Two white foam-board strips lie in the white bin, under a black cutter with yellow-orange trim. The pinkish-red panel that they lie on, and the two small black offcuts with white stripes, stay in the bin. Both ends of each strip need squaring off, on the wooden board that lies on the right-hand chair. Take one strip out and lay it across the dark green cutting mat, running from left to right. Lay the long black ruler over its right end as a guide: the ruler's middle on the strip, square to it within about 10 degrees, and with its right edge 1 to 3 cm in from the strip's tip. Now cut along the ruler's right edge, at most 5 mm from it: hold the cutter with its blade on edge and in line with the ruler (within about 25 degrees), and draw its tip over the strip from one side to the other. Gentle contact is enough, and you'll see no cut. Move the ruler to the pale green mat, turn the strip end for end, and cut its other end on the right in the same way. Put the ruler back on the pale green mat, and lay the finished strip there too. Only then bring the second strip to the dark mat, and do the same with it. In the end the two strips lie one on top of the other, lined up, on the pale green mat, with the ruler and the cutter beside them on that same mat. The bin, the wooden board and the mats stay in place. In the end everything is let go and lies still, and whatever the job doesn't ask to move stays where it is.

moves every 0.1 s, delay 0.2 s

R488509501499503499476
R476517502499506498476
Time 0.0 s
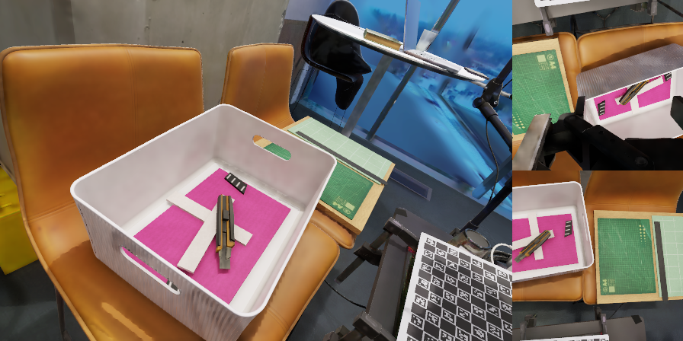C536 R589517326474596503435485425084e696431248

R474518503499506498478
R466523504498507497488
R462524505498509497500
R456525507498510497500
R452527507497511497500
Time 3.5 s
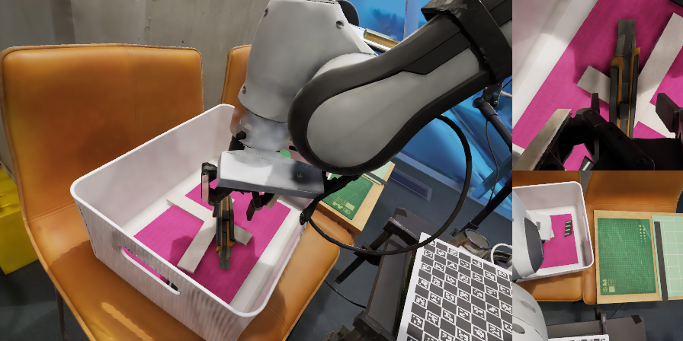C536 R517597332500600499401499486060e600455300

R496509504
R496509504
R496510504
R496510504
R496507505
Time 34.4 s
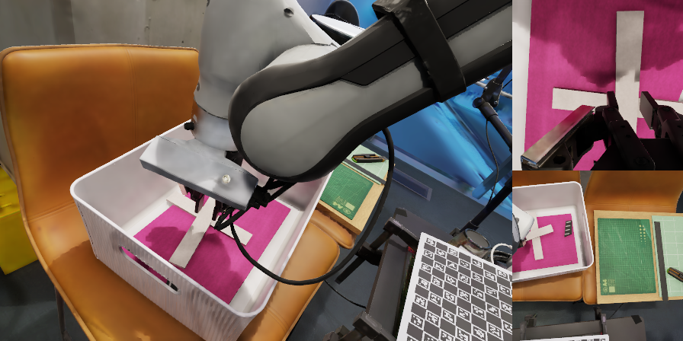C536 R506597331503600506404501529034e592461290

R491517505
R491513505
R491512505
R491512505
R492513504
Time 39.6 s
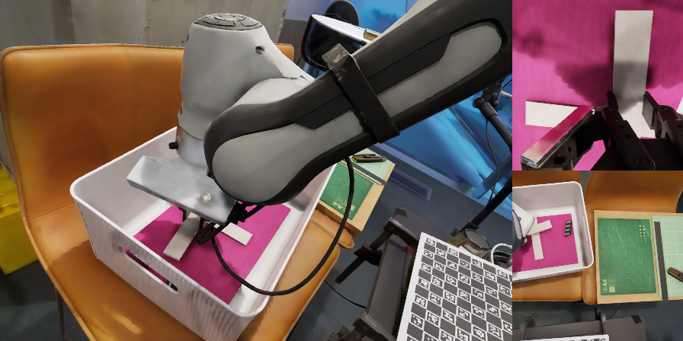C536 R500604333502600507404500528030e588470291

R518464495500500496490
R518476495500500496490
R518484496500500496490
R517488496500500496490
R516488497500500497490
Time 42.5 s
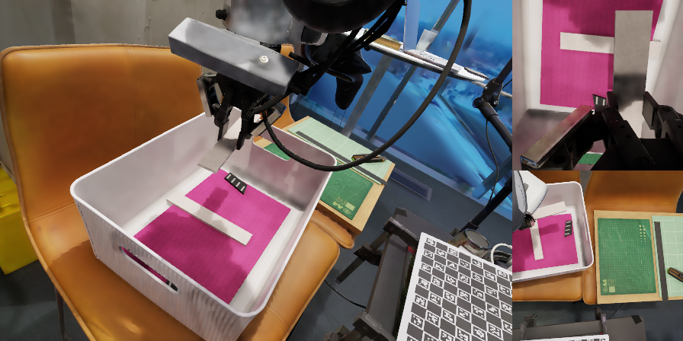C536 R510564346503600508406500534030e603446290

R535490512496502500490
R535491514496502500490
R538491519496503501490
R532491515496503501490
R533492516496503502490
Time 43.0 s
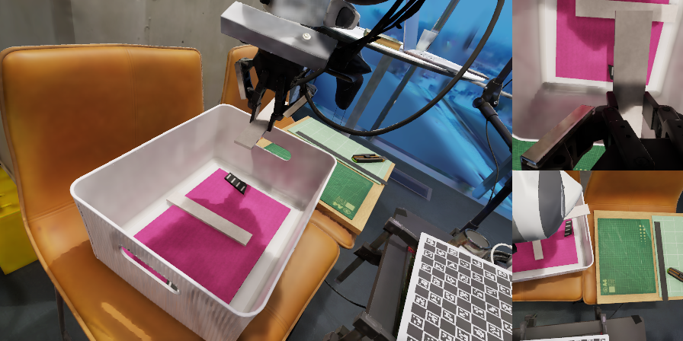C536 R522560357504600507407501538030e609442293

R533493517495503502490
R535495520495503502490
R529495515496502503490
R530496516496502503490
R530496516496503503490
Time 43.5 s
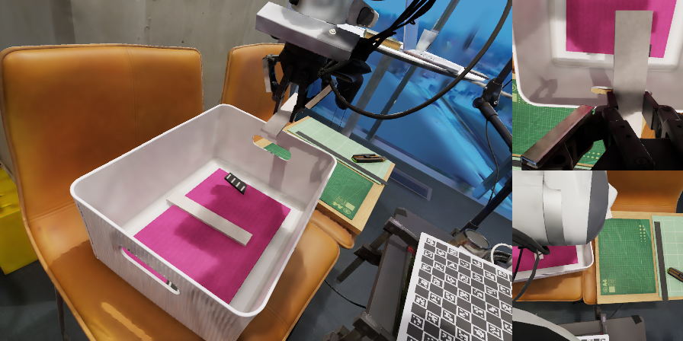C536 R533558369505600506409502541030e613440296

R533496520496503503490
R527496515496503503490
R528496517496503504490
R528497518496503504490
R531498521497503504490
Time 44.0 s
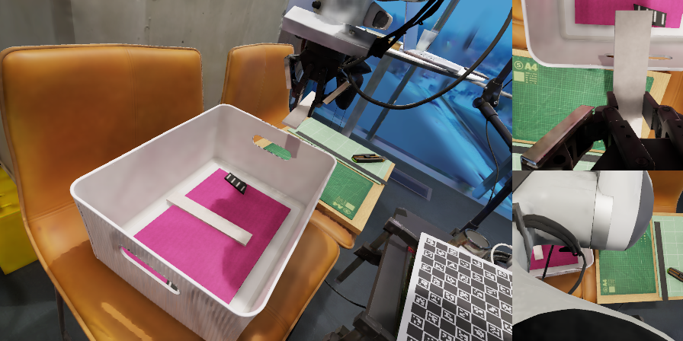C536 R544558379505600505410502544030e616439300

R526498515497502503490
R526502517497503504490
R525506518497503504490
R528510522497504504490
R522510518498503504490
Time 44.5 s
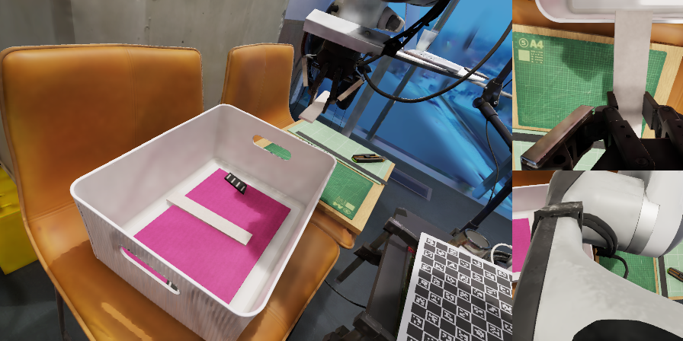C536 R554558389504600503412502547030e619439304

R519519518498503504490
R516526518498504504490
R517534520498504504490
R512528516498504503490
R507533512498503503490
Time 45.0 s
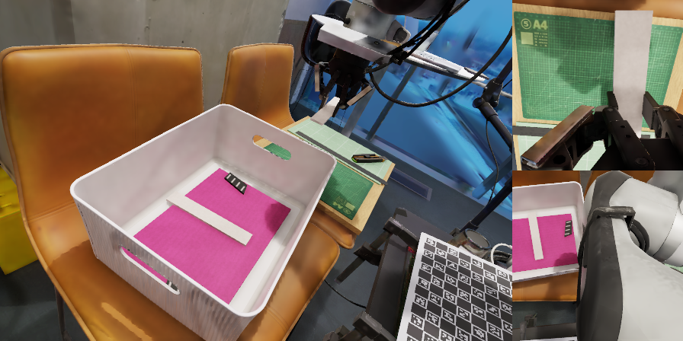C536 R564563397503600501414502551030e620441308

R499538508499503504490
R496544506499504504490
R494537504499503504490
R494540504499503504490
R493541504499503504490
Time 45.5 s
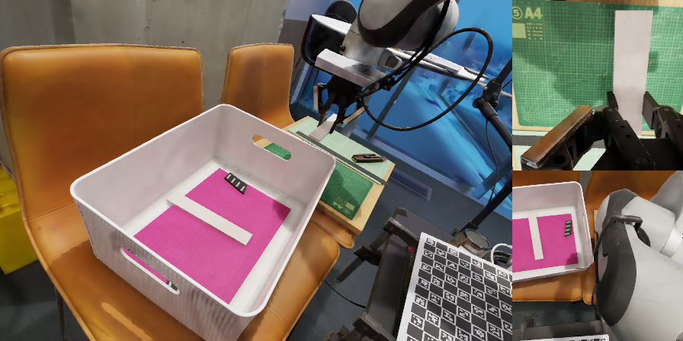C536 R568577401503600500416502554030e617447313

R493544503498504504490
R493536503498503504490
R493533503499502504490
R493529504499502504490
R493526503499502504490
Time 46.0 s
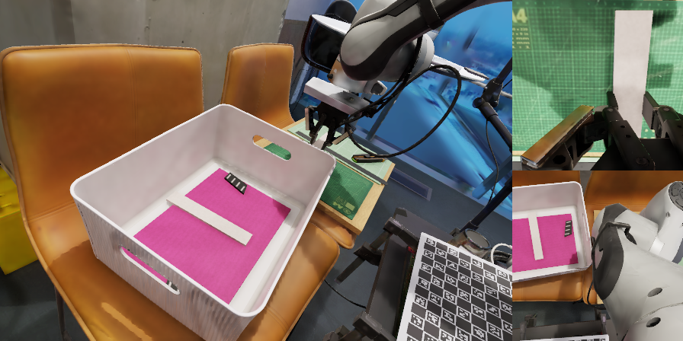C536 R569591401503600499418503556030e613455318

R493523503499502504490
R493517503500501504490
R493514503500501504490
R493512502499501504490
R493511502499501504490
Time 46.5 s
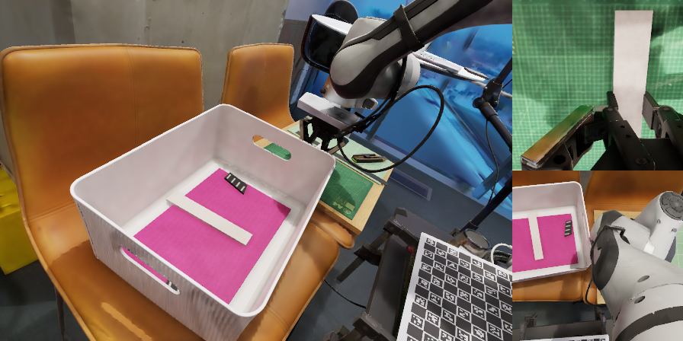C536 R568600401502600499418502557030e611460321

R494511502499501504490
R494509502499501504490
R494509502499501503490
R494509502499501503490
R494508501500501504490
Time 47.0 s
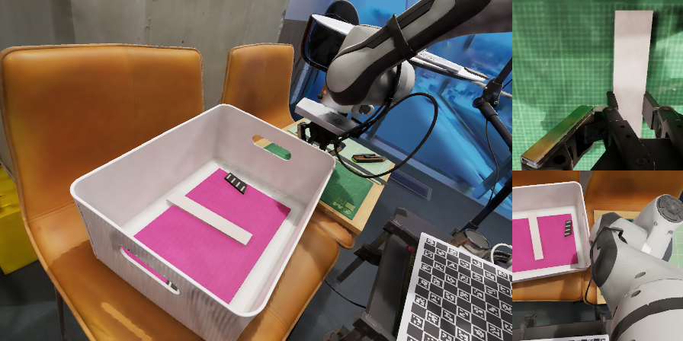C536 R568603401502600499418503557030e610463322

R494506501500501504490
R494504501499502504490
R495502500499502503490
R495501501499501503490
R495501500499501503490
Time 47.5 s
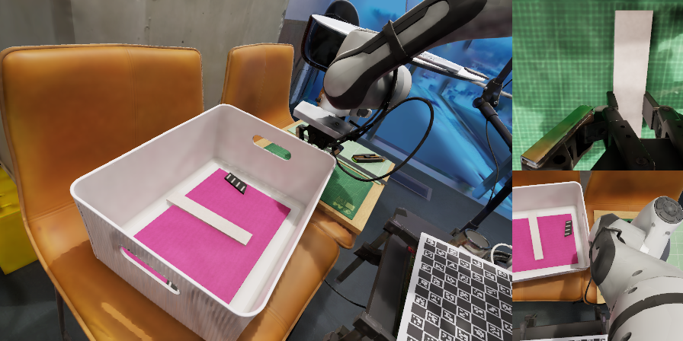C536 R568605401502600499418502557030e609464322

R496501500499501503490
R497501501
hold
hold
hold
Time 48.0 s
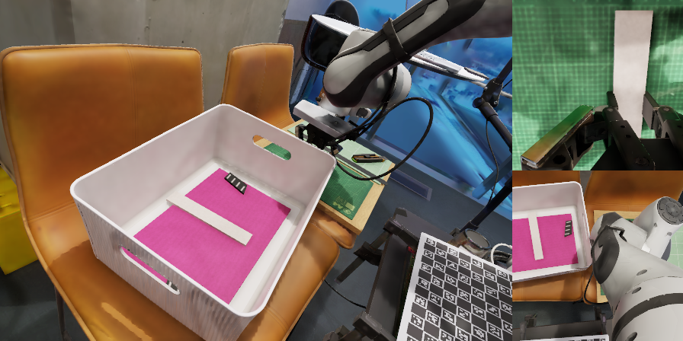C536 R567605401499600498419501558030e610464323

hold
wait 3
R501500500500500500514
R501500500500500500511
R501500500500500500511
R501500499500500500505
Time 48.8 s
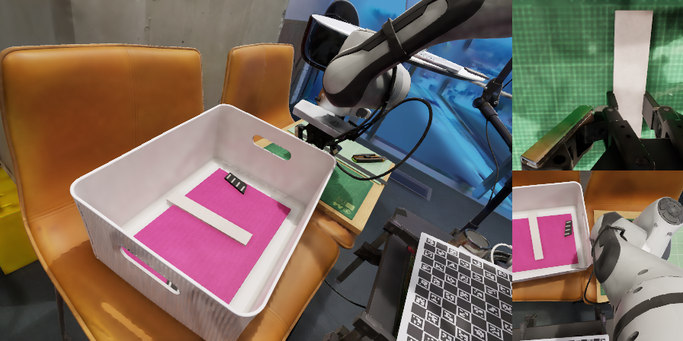C536 R567606402499600498419500558033e610464323

hold
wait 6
R503490501500496500500
R504480502500492500500
R508473504500485500500
R511467506500479500500
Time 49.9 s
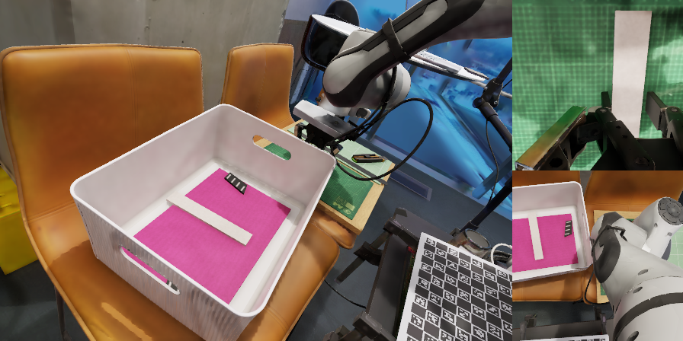C536 R567605402499600498417500556041e610464323

R518470507500475499500
R523474505499474498500
R525480504498473498500
R526485504498473498500
R527488505498472498500
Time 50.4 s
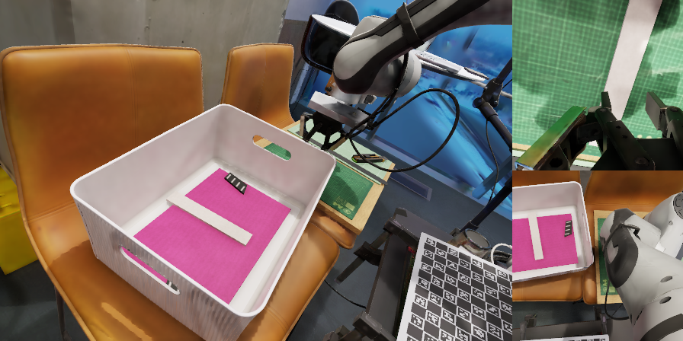C536 R570598408497600501406497533041e614461324

R527489506498472498500
R527490507498472498500
R527490508498472498500
R527491509498472498500
R527491511498472498500
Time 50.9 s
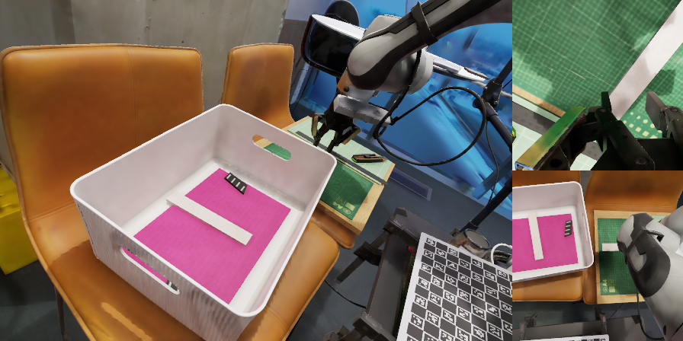C536 R578596413497600501400497500041e620459328

R526491512498472498500
R525492513498472498500
R524492514498472498500
R524494515499472498500
R523496515499472498500
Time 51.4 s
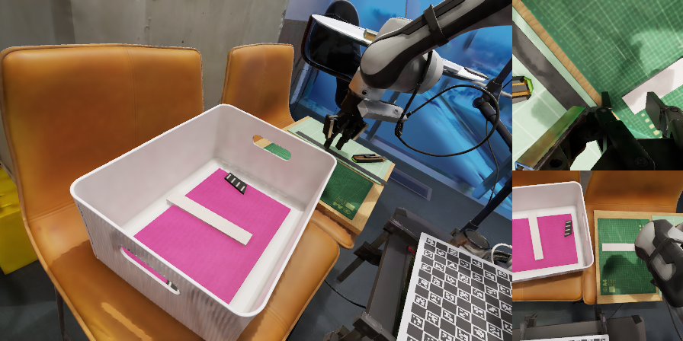C536 R588596418497600500406497466041e627459332

R523498516499472498500
R522502515499472498500
R520505515499472498500
R514505511498480498500
R509509509498483498500
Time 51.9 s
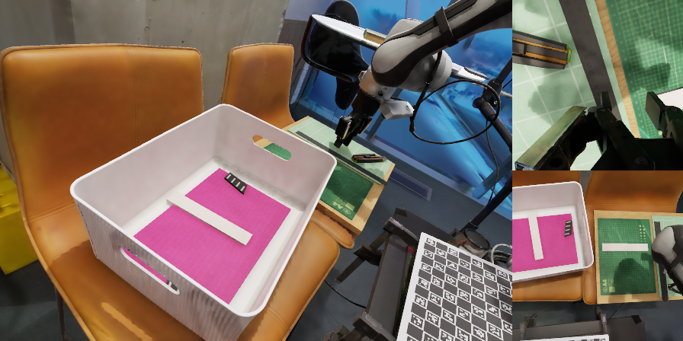C536 R596595424497600500423498436041e633460335

R506511507499485498500
R504512506499486498500
R504512505499488498500
R503509506499491498500
R503508506500494498500
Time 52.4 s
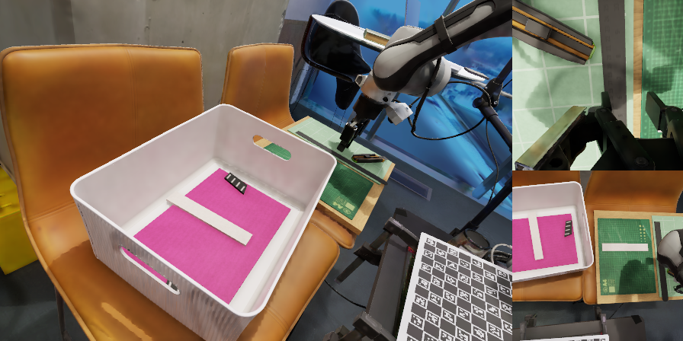C536 R599599426497600499438497422041e636463338

R502508506500496498500
R502508505500497498500
R501508505
R501506506
R501503506
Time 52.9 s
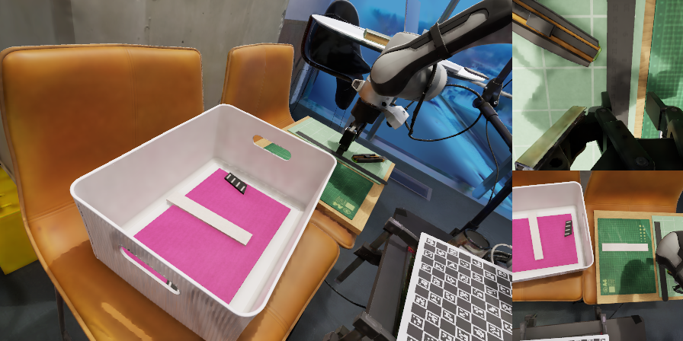C536 R600602426497600498442496418041e636465339

R502501507
R502500506
R502500506
R502500505
R501500504
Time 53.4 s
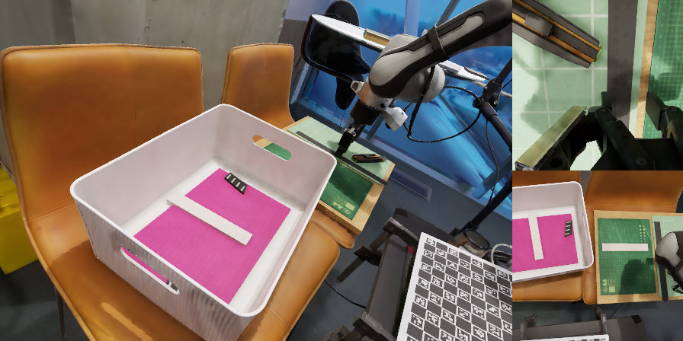C536 R600603426497600498443497418041e636466340

R501501503
hold
hold
hold
R500499498
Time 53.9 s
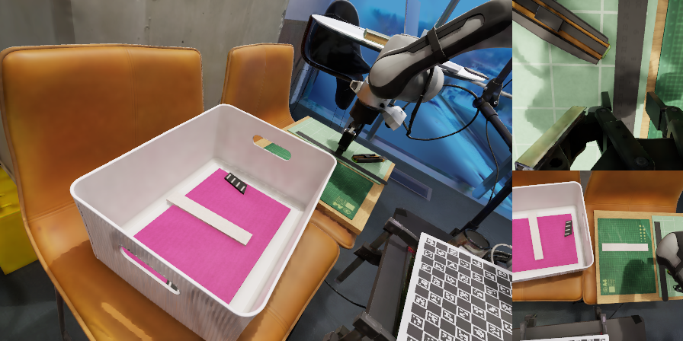C536 R600603428498600499444498417041e636467340

R500499498
R500498498
R500499499
hold
hold
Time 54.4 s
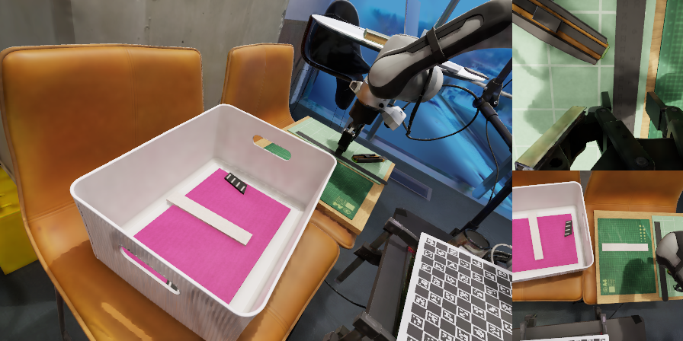C536 R600604427498600498443498418041e636467340

R503502499
R505506499
R506510498500501499500
R506513498
R505514499
R504514501
R503510503
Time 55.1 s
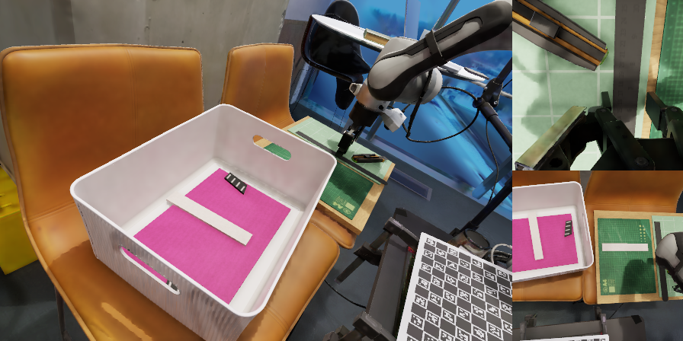C536 R601605426499600497443497418041e636468341

R502507505
R502507505
R502507505
R502507505502500500460
R502507505502500500460
R502507504502500500461
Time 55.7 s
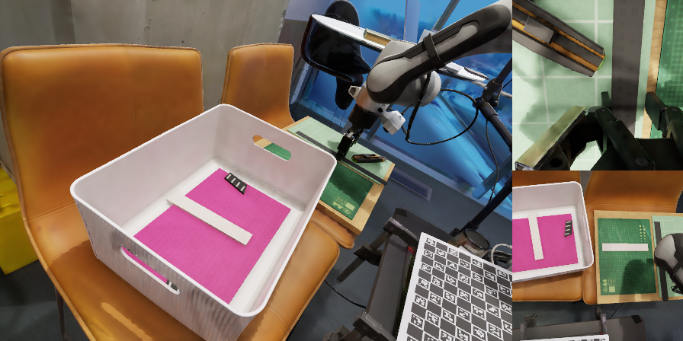C536 R601607426499600496443497418040e636469341

R499507500501499500471
R498507499501499500474
R498507499501499500474
R498507499501499500474
R498507499
R498507499
R498507499
R498507499
R497496498
R495485498
R479475491
R464466484500500500490
R453467478
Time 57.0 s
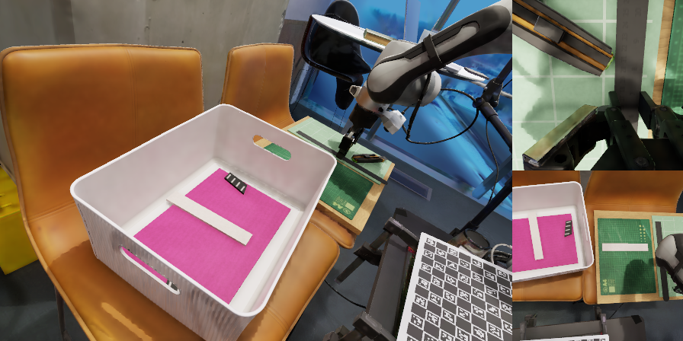C536 R602606427500600498443498418026e636469341

R452472474
R459480472
R476485477
R484491481
R489494483
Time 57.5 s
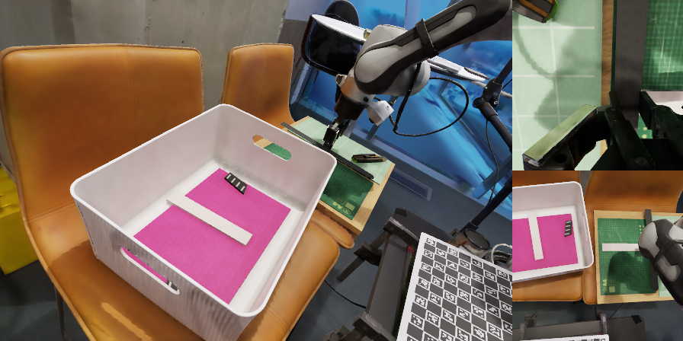C536 R585601422499600499443499418026e630466337

R490496484498501500490
R489498485
R492500487
R495501490
R498502492
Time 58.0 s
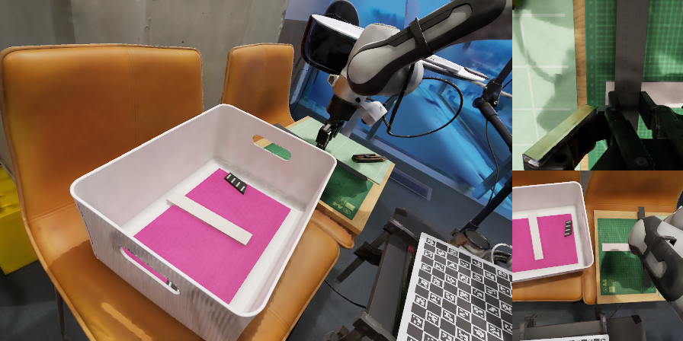C536 R579602419499600499442498418026e627467336

R499502495
R498502496
R497502498
R497500499
R497499499
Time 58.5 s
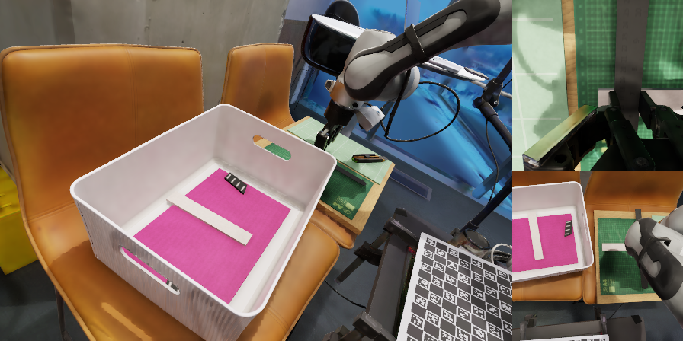C536 R579605417500600497442498418026e626468337

R497499499
R497499499
R497499499
R497499499
R497499499
R497499499
R498499498
R498499498
R499499498
R499499498
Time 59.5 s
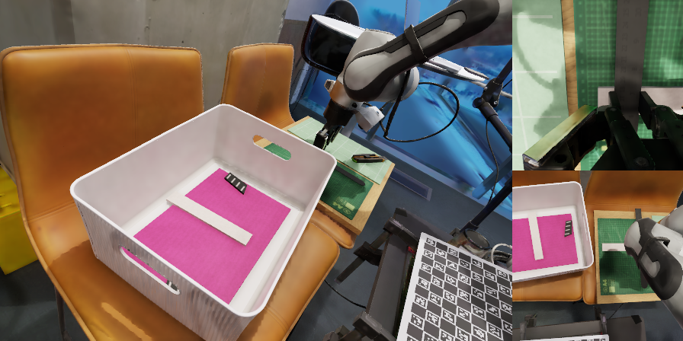C536 R579605417499600498442498418026e626468337

R500499498
R500499498
R500499498
R500499498
R501499498
R501499498500500500515
R501499498500500500515
R501499498500500500515
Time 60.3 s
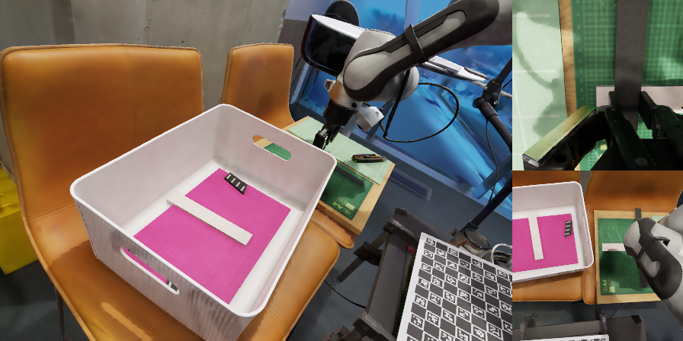C536 R578605417499600498442498419026e626468337

R501499499500500499509
R502498501
R503498501
R503498501
R503498501
R503498501
R503498501
R502498500
R502495500
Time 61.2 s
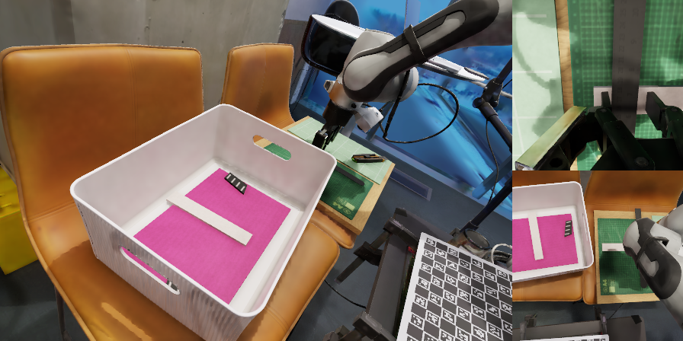C536 R578605417499600498442497419041e626468336

R501492500
R505485500500495496500
R508479501499492492500
R516475502498486488500
R522473505498482485500
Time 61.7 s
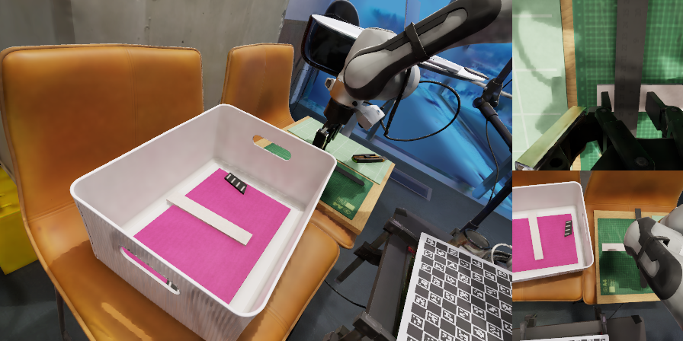C536 R579603417500600498443499418041e626467336

R529474510498479483500
R534477514498478482500
R539481516497478481500
R542484518497477481500
R544488520497477482515
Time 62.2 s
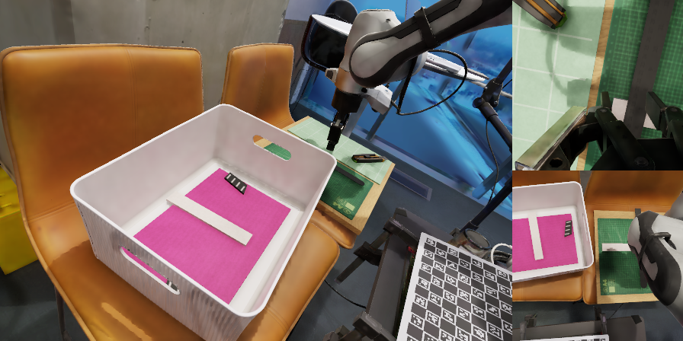C536 R588594418519598499460507408041e624463333

R545491520497477482515
R532494516498483487513
R532496516498483486500
R535499516497482485500
R528501512497485488500
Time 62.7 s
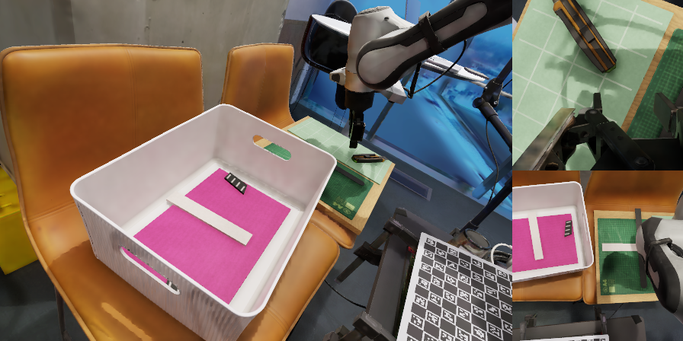C536 R604590424539592504484511402056e624462332

R531505513497484487500
R535508514497482485500
R538511515497479483500
R538515515496478482500
R524514512497483487500
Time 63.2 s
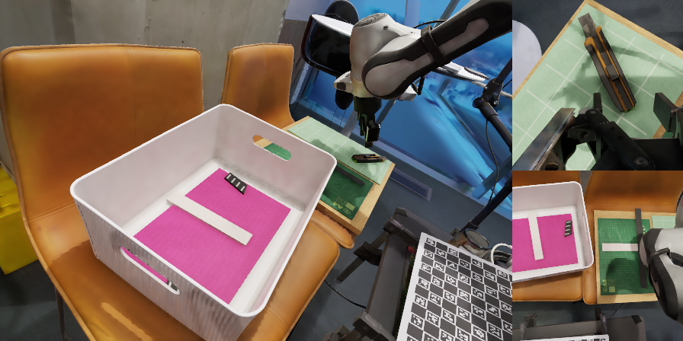C536 R617588428552584511504510401056e623463332

R518517513497483488500
R515518513498483488500
R511516512498485490500
R509518511498485491500
R506518510498486492500
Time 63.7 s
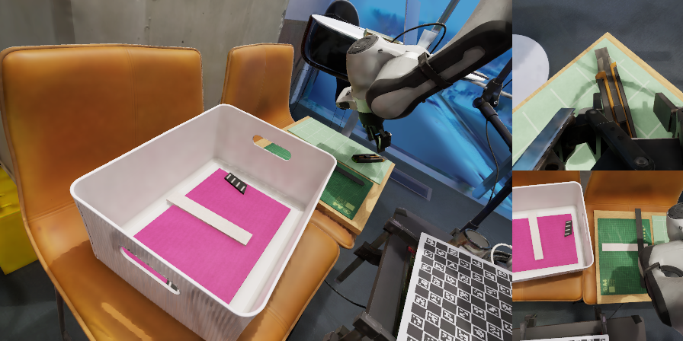C536 R628591431564574519523505403056e620466332

R504516510498488493500
R502517509498489494500
R501517508498490495500
R500516508498490495500
R499517508498491496500
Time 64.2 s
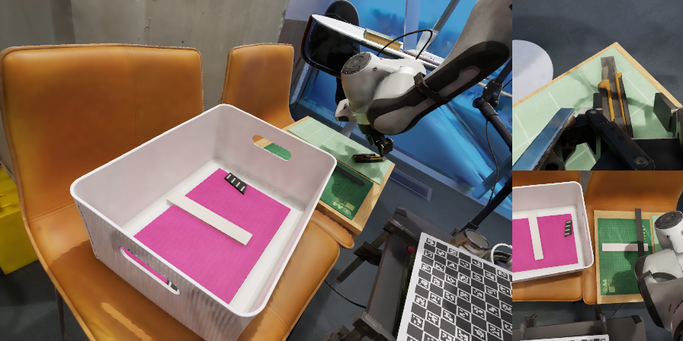C536 R631595432569568526534501406056e618470332

R498517507499492497500
R497515507499494498500
R497514507499495499500
R496511507499496500500
R495510508499496500500
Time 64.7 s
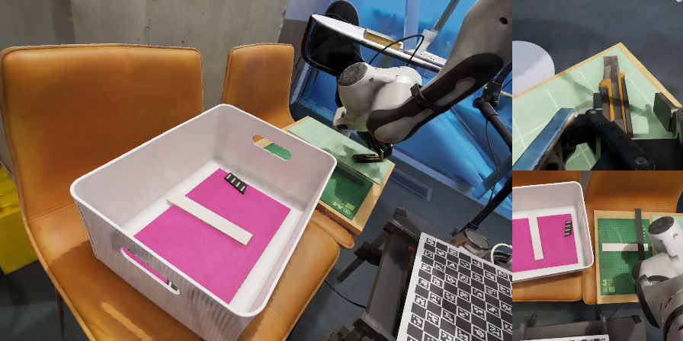C536 R633598432570565529539499408056e616472333

R495509508499496500500
R495509508499496500500
R495509508499496500500
R495509508499496500500
R496508508499497500500
R497506507
R498504505
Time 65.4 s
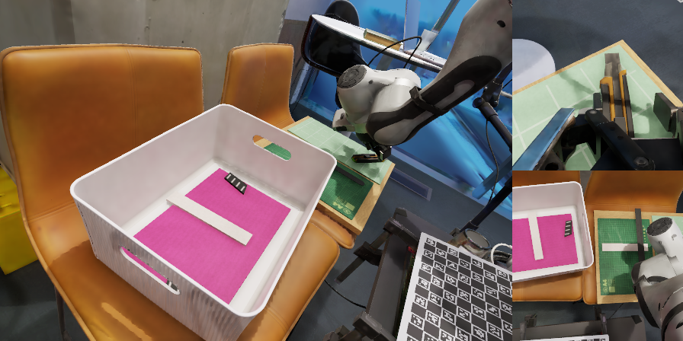C536 R632599433570565530540498408056e616473333

R499502504
hold
hold
hold
R499500498
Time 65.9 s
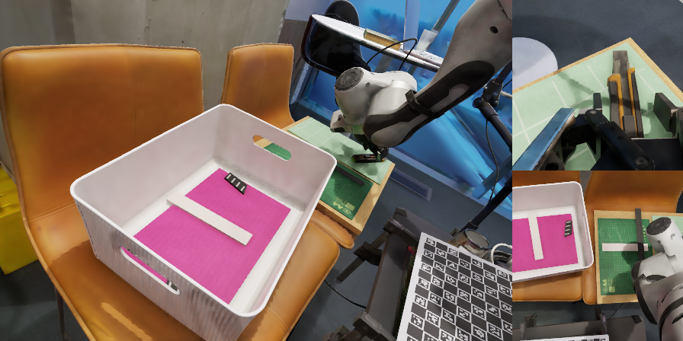C536 R632600435569565531542498409056e616475334

R499500497
R500499498
R500499498
R501499498
R501498498
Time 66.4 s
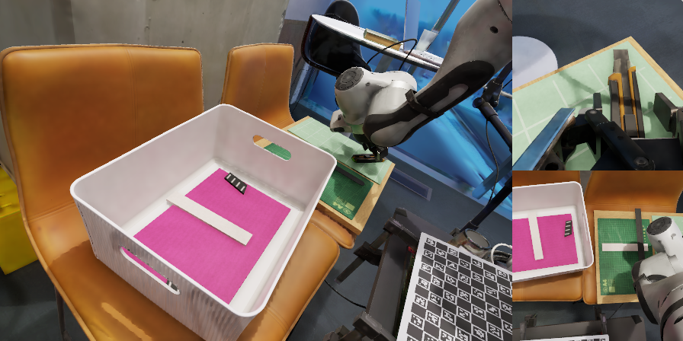C536 R631601435569566530542498409056e616475334

R501498498
R502502499
R503506500500501500500
R503509500
R503512500
R502514501
R500514502
R499512503
R498509504
R498506504
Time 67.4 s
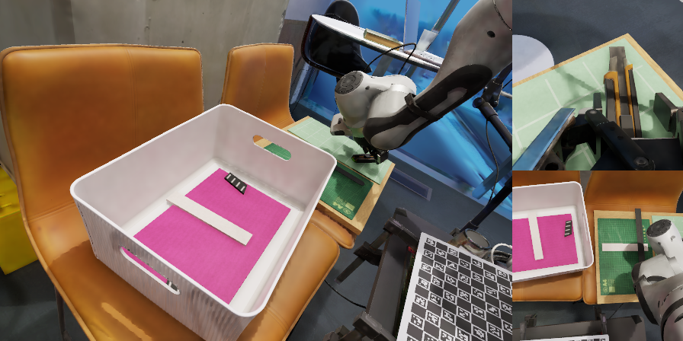C536 R633603434570566529541497409056e617476335

R498505504
R498504504502501501460
R498505504502501501460
R499504503502501501460
R500504502501501501460
